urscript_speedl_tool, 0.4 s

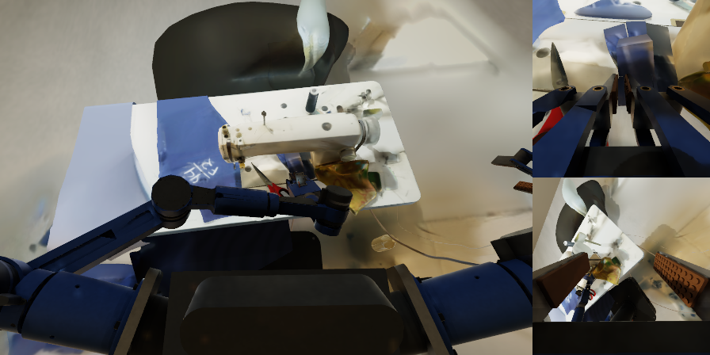R 532 540 229, -10 85 52, 74 41 -53, 75. L 95 862 349, -16 72 68, 97 0 23, 8. Camera 888, 0 93 37, 100 0 0

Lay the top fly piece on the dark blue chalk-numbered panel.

speedl(in_tool([0.000, 0.000, 0.000, 0.00, 0.00, 0.00]), a=5) # right
rq_move(0) # right
speedl(in_tool([0.023, -0.003, -0.036, 0.00, 0.00, 0.00]), a=5) # left
rq_move(255) # left
